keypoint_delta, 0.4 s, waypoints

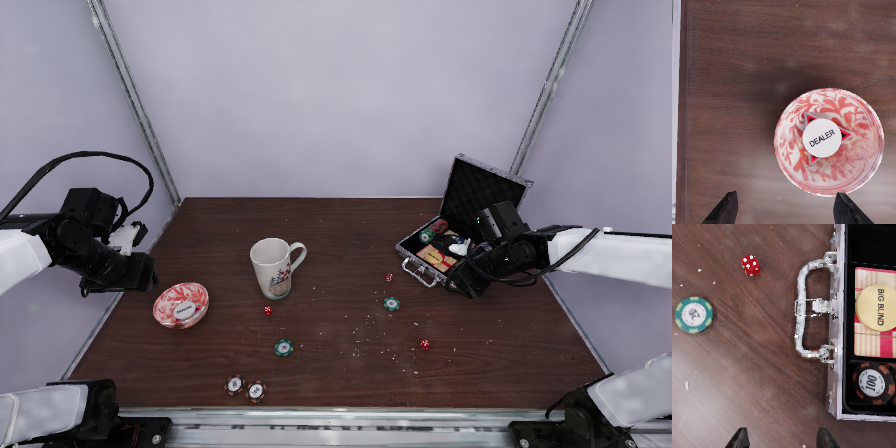R 269 559 475, -32 86 40, 70 -7 71, 42. L -400 501 420, -1 91 41, 100 0 3, 57. Camera 652, 0 63 77, 100 0 0

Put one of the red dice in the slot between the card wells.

R454544382482490493473500490 L500500500496500500504500500
